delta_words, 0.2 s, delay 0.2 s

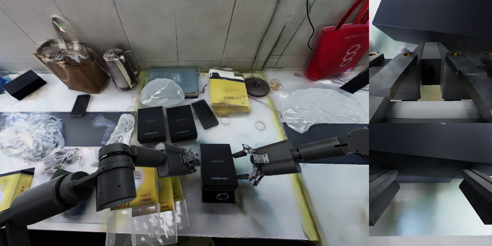R 184 575 124, -63 78 1, 2 1 100, 69. L 29 561 134, 52 84 14, 24 2 -97, 0. Camera 635, -2 87 49, 100 3 0

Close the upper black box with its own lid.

R left 1 up 5 near 27 tipaway 3 open 1 L right 2 up 5 near 27 tipnear 1 cw 1 tipright 1
